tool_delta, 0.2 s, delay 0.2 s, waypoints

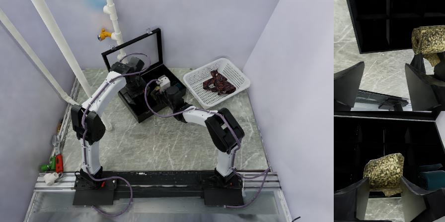R -27 834 599, -51 31 80, 82 -9 56, 51. L -128 791 542, 2 96 30, 80 -20 57, 74. Camera 969, 1 86 50, 100 -2 0

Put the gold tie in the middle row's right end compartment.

R514551535503493500490 L503499500499501500501
